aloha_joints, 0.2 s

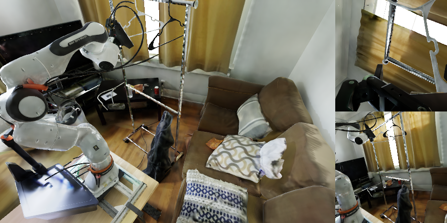R joints -15 -39 29 -126 147 150 123, 524 236 1044, 81 50 29, 42 -15 -90, 85. Camera -196 -585 1303, 62 40 -68, 54 -84 0
[-0.269, -0.685, 0.509, -2.203, 2.565, 2.616, 2.154, 1.00]

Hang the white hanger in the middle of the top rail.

[-0.259, -0.695, 0.505, -2.212, 2.566, 2.616, 2.176, 1.00]
